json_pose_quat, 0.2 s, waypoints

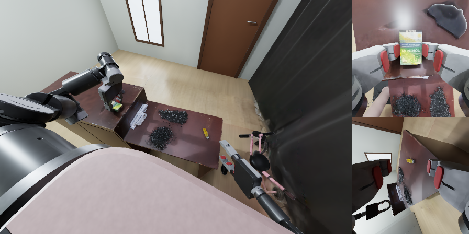R 425 -113 118, 66 55 -51, -40 -33 -86, 106. L 349 690 183, -3 37 -93, 100 7 -1, 59. Base. Head 28 55. Camera 70 39 834, 51 26 -82, 47 -88 0
{"right": {"position": [0.425, -0.113, 0.118], "rotation": [0.447, -0.788, 0.369, -0.208], "gripper": 0.106}, "left": {"position": [0.349, 0.690, 0.183], "rotation": [0.141, -0.670, -0.718, -0.126], "gripper": 0.059}, "base": [0.000, 0.000, 0.000], "head": [0.488, 0.959]}

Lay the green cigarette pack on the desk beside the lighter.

{"right": {"position": [0.414, -0.124, 0.133], "rotation": [0.454, -0.783, 0.368, -0.211]}, "left": {"rotation": [0.139, -0.671, -0.717, -0.128], "gripper": 0.057}, "head": [0.486, 0.959]}
